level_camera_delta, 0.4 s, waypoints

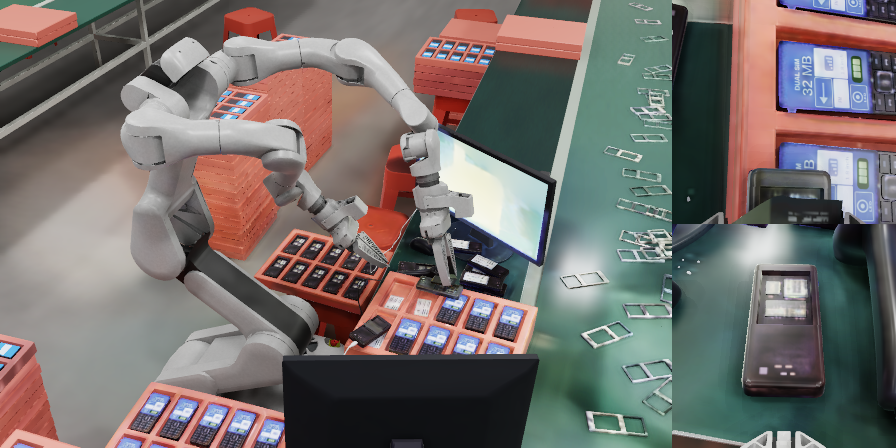R 130 1247 1633, 72 68 -14, -18 -1 -98, 7. L 282 1141 1439, 23 91 -35, -38 -25 -89, 51. Camera 1266, 0 56 83, 100 0 0

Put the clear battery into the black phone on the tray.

R500500500500500500493 L511507496500500500497
